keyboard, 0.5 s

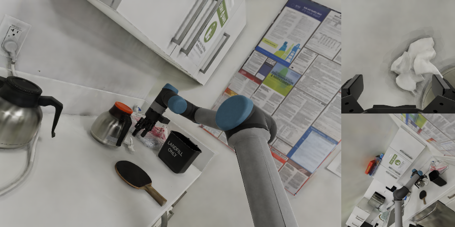R 37 356 1043, -4 100 -6, -45 -7 -89, 85. Camera 430, 11 16 98, 84 -55 0

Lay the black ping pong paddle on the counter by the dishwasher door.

> a7 f42 s7 k2 e8 j1
